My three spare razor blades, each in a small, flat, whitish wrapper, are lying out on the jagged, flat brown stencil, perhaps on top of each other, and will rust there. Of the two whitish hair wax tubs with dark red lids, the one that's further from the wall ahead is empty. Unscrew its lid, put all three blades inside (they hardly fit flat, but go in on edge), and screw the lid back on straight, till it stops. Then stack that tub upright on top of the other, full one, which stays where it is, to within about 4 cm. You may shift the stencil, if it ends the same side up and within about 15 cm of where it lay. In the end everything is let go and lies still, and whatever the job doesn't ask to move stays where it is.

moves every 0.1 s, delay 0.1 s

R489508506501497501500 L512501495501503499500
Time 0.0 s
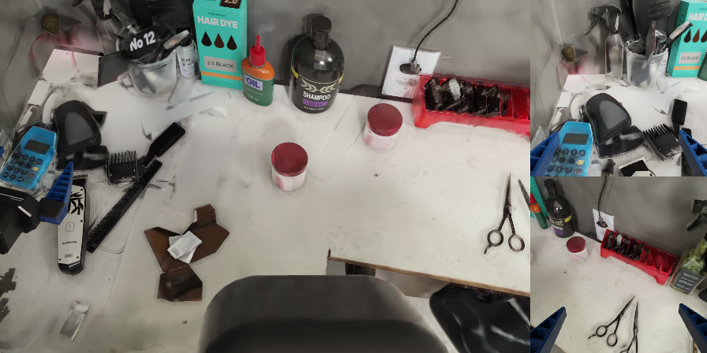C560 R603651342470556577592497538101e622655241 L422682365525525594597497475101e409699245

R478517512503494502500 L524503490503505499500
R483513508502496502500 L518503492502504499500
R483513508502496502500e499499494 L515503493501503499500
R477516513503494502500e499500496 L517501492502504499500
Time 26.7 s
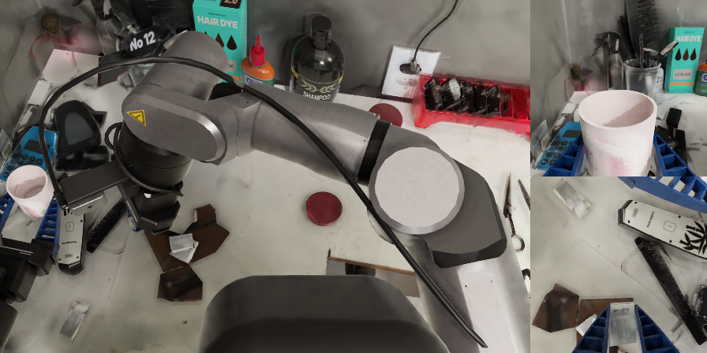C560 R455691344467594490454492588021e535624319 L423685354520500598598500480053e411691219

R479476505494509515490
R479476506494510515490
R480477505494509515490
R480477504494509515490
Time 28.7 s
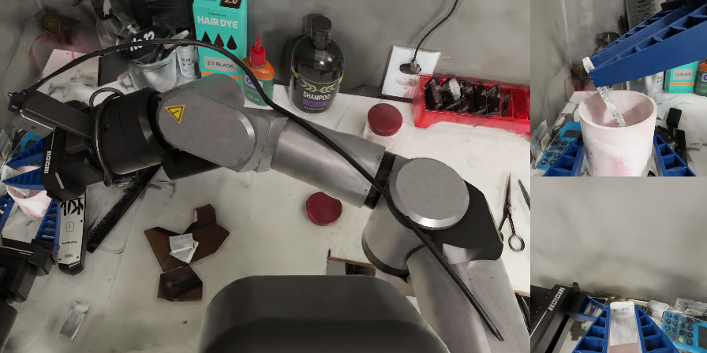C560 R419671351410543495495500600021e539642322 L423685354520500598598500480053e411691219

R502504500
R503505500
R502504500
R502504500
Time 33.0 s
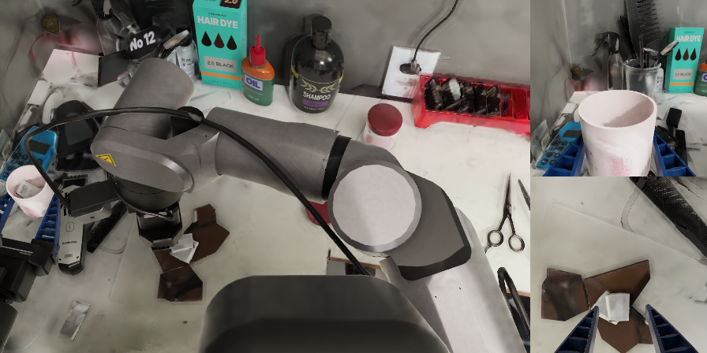C560 R467702345495600500478499598042e526625315 L423685354520500598598500480053e411691219

R504504499500499497500e493497496
R504504500500499497500e494496496
R504502502501499497500
R501501500
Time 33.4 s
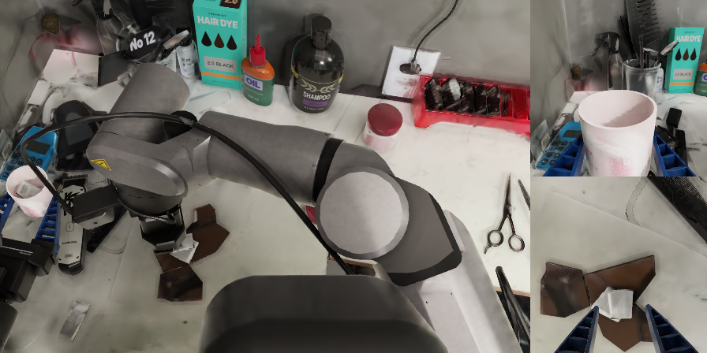C560 R468704344500600500477500597042e524625315 L423685354520500598598500480053e411691219

hold
hold
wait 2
R500505499
R501510499
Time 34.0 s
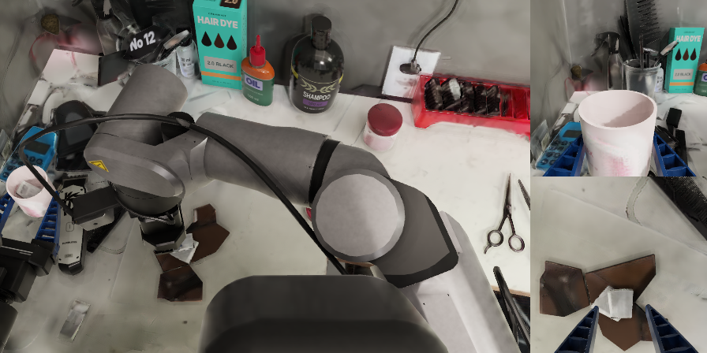C560 R468704344500600500477500597042e524625314 L423685354520500598598500480053e411691219

R501509499
R501507500
R500507500
R500508499
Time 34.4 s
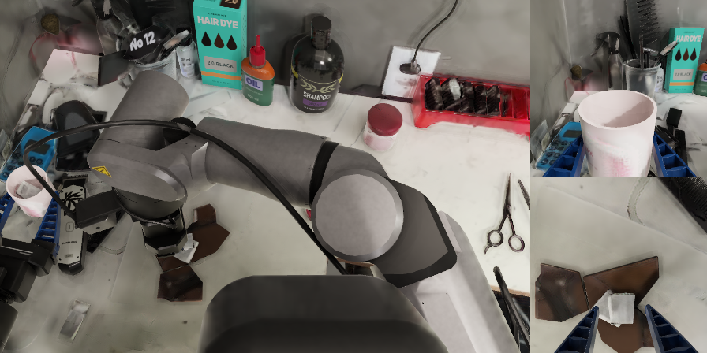C560 R468707344500600500477500597042e524626315 L423685354520500598598500480053e411691219

R500506499
R500505500
R500505500
R500505500
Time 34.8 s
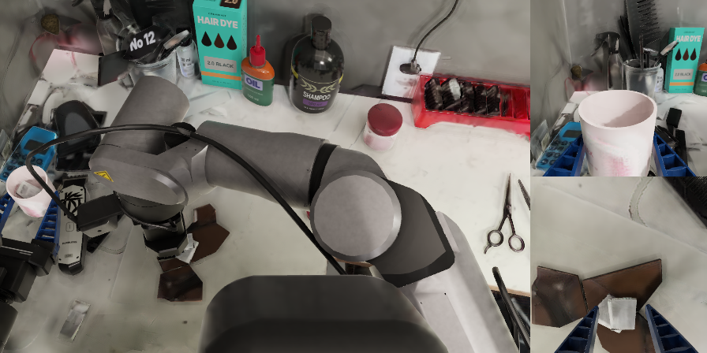C560 R468709344500600499477501597042e524627315 L423685354520500598598500480053e411691219

R500505500
R500505499
R500504499
R500503500
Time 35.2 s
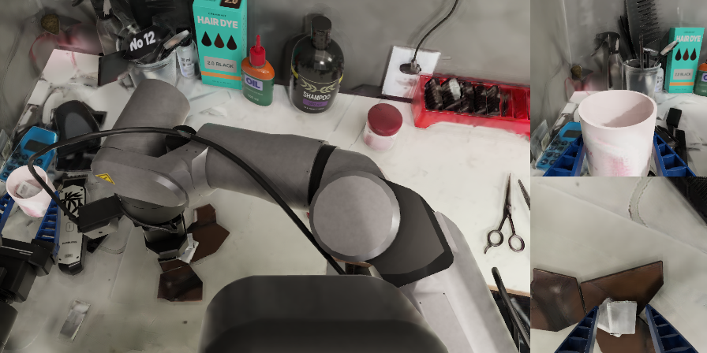C560 R468710344500600500477500597042e524628315 L423685354520500598598500480053e411691219

R500502500
hold
R499501500500500500460
R499501500500500500460
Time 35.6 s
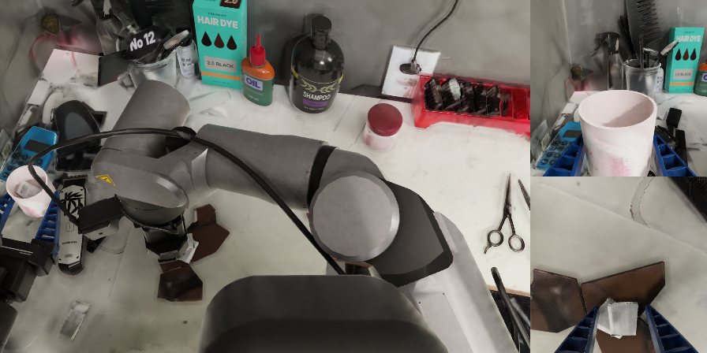C560 R468711344500600499477501597035e524628315 L423685354520500598598500480053e411691219

R500501500500500500473
R500501500500500500476
R500500500500500500476
R500500500500500500476
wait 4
R499490501
R497479501
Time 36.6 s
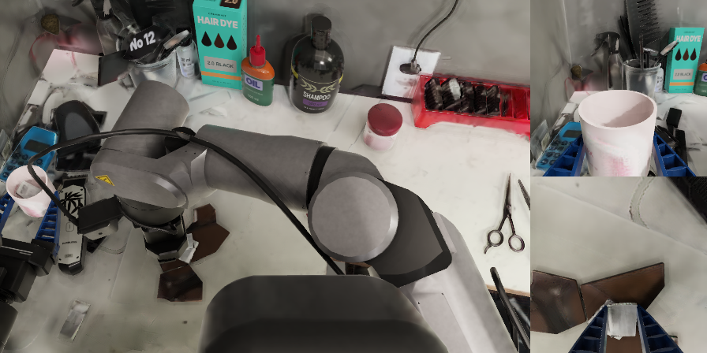C560 R468710344500600499477501597025e524628315 L423685354520500598598500480053e411691219

R487471502499502509490
R480471503498503516490
R480472506498503518490
R478474504497503518490
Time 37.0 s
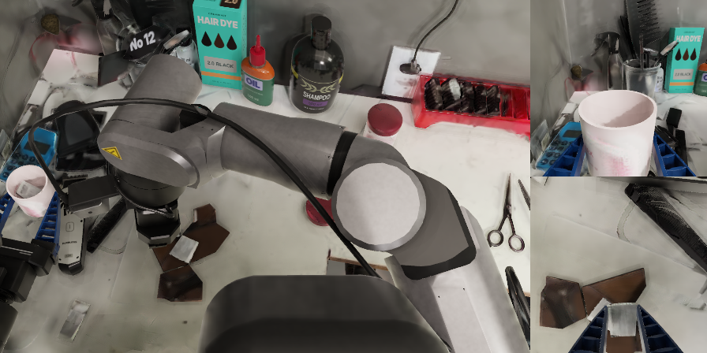C560 R463700346485599498479499598025e529624316 L423685354520500598598500480053e411691219

R477474504497503518490
R477474504497503519490
R478474504497503519490
R478474504497503518490
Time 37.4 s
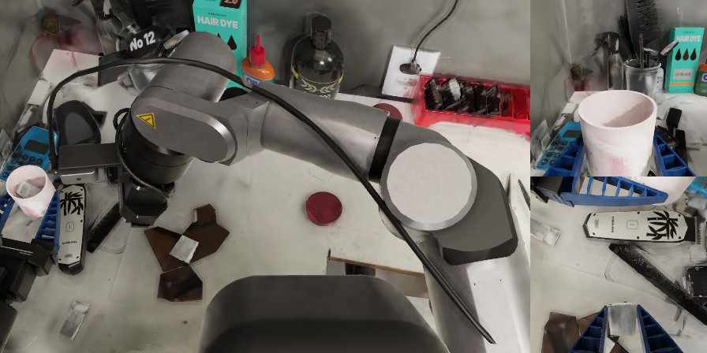C560 R452688348456590496485497599025e539624320 L423685354520500598598500480053e411691219

R477474503496503518490e515512506
R478474504496503518490e514515506
R478475504496503518490
R478475504497503518490
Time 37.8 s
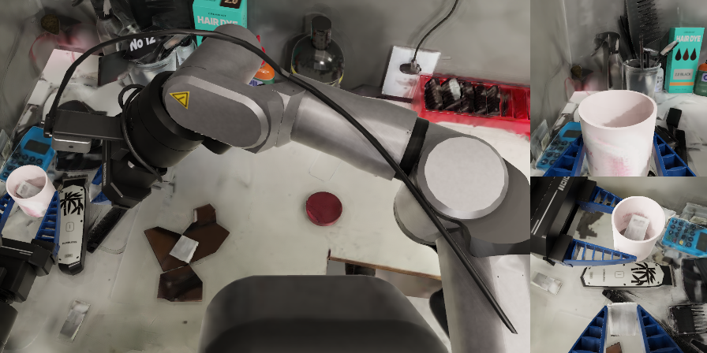C560 R443679350436577495490498599025e544627322 L423685354520500598598500480053e411691219

R479478502497503518490
R480481502497503518490
R476484501497502515490
R473484501498501512490
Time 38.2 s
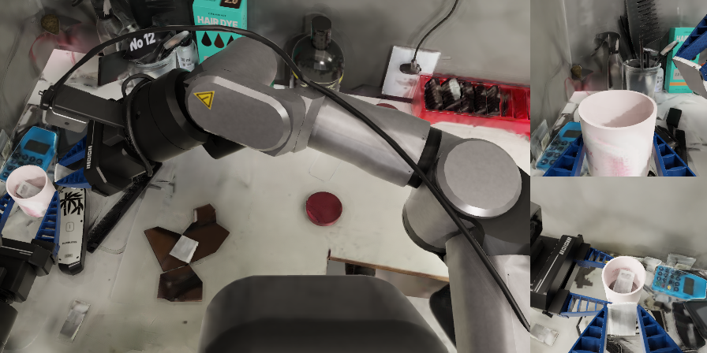C560 R434670352419558496494499600025e548633323 L423685354520500598598500480053e411691219

R467489499499500511490
R468495498499500509490
R473499497498500507490
R483497499499500505490
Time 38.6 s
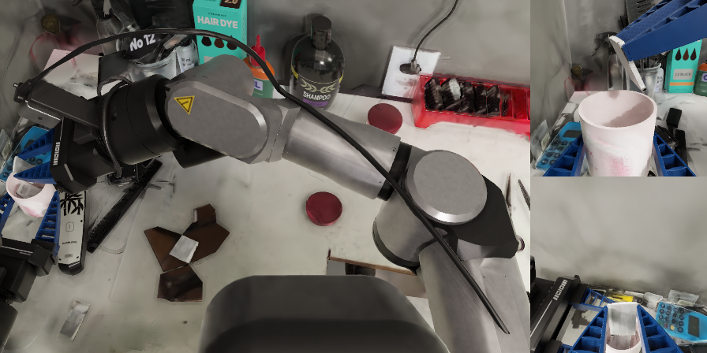C560 R420667352411545496495499600025e541639322 L423685354520500598598500480053e411691219

R495505500
R501510500
R502513499
R501507500
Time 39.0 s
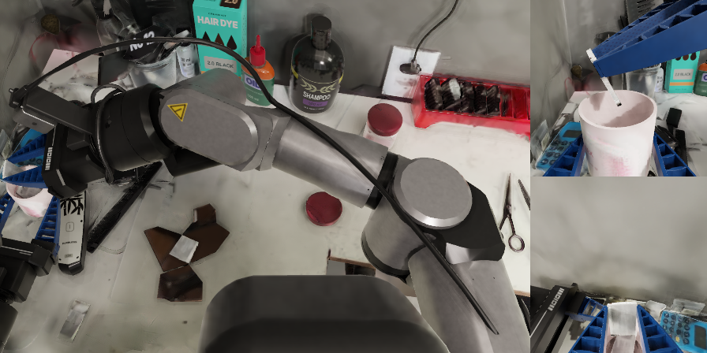C560 R419670351410543495495500600025e540642322 L423685354520500598598500480053e411691219

R502505500
R502504500
R503505500
R502504501
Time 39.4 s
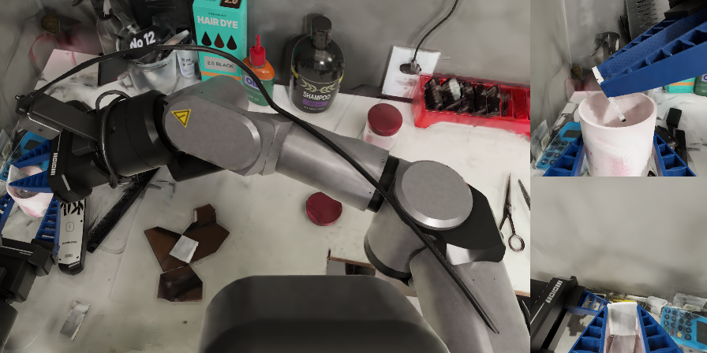C560 R420672351410543495495500600025e540644322 L423685354520500598598500480053e411691219

R502504501
R502504500
R502505500
R502503500
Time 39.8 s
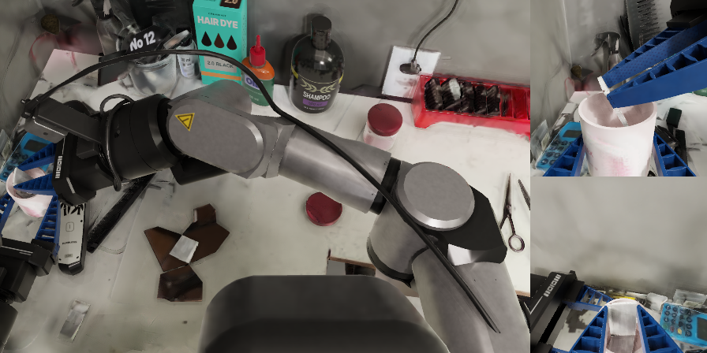C560 R421675351410543495495500600025e541645322 L423685354520500598598500480053e411691219

hold
hold
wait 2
R500499500500500501514
R500499500500500501510
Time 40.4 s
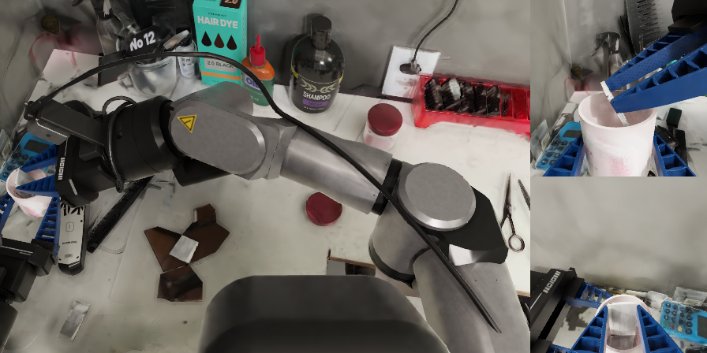C560 R421675352410542496495499600026e542646322 L423685354520500598598500480053e411691219

R500500500500500500507
hold
hold
hold
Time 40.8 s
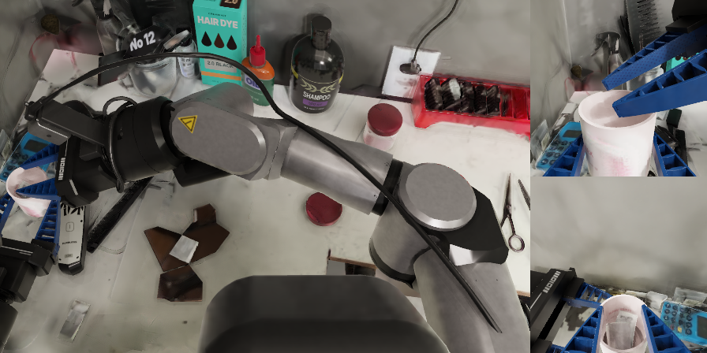C560 R421675352410542496495500600034e542645322 L423685354520500598598500480053e411691219

R510496500500497495500
R521492501501494490500
R526489504503494487500
R528493502503493485500
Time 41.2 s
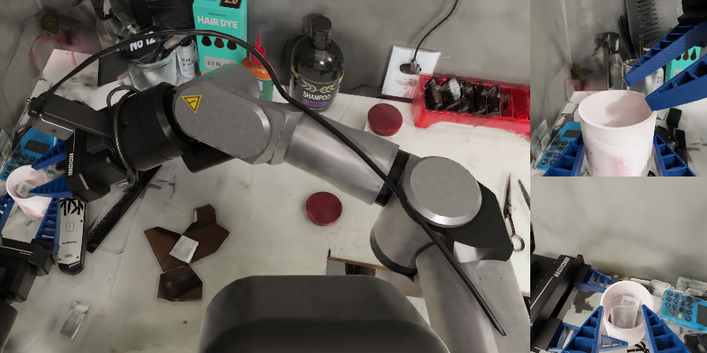C560 R427674351415552490489500599034e542641322 L423685354520500598598500480053e411691219

R526498500504491486500
R523501500505491488500
R520505497506490489500
R518507496508488490500
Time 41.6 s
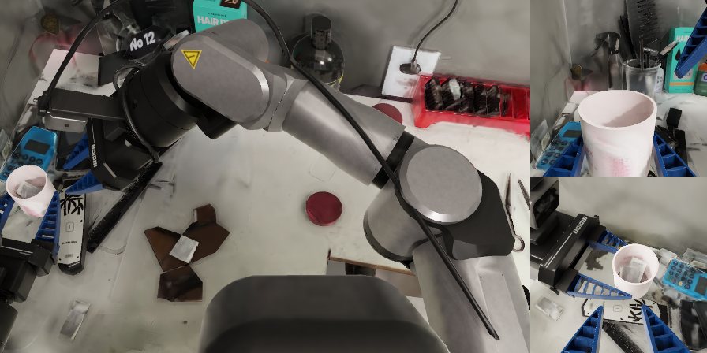C560 R438674351429568483475497597034e538633321 L423685354520500598598500480053e411691219

R517511496508488490500
R517514496508488490500
R517516495508488490505
R517517494508488490505
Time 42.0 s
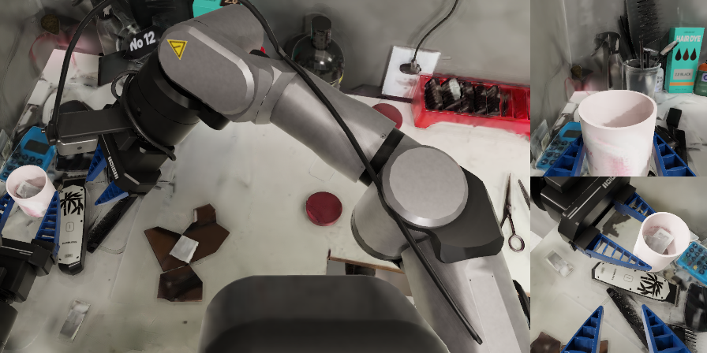C560 R446679348443580480457491590035e534630320 L423685354520500598598500480053e411691219

R517518494508488489505
R517519494508488489500
R517518494508487490500
R517519493508487490500
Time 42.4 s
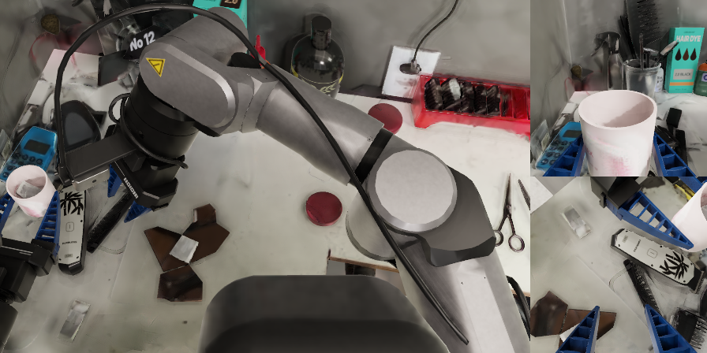C560 R454687346461590482438489578041e532628319 L423685354520500598598500480053e411691219

R517519493508488489500e498490497
R518518493508487489500e498489497
R520517497509488489505
R518518496508488490505
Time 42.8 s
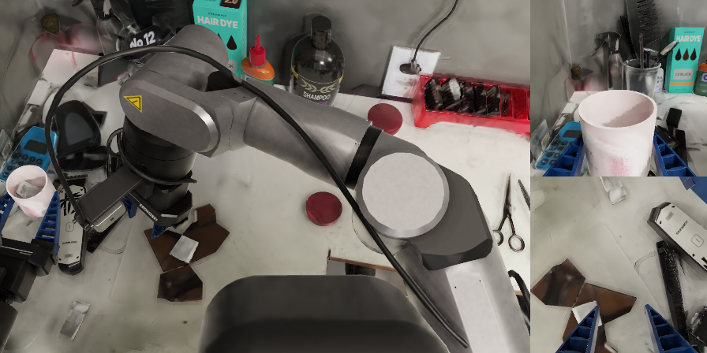C560 R460694343477596486425491565042e531626318 L423685354520500598598500480053e411691219

R511511497505492494500
R509509497504494495500
R511510498505493494500
R510511497505492494500e498492497
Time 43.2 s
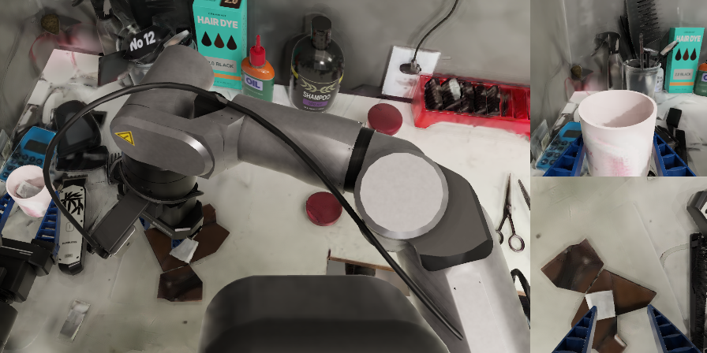C560 R466700342489599492416495554045e531625318 L423685354520500598598500480053e411691219

R506506498503495496500e498492497
R507504500503496496500
R506505498503496497500
R505506498503496497500
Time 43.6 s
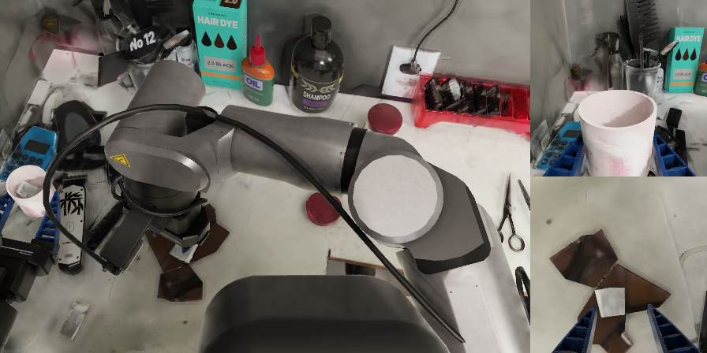C560 R468702341494600495413497548045e531623317 L423685354520500598598500480053e411691219

R504504499502497498500
R504504499502497498500
R504504500502497498500
R504504500502498498500
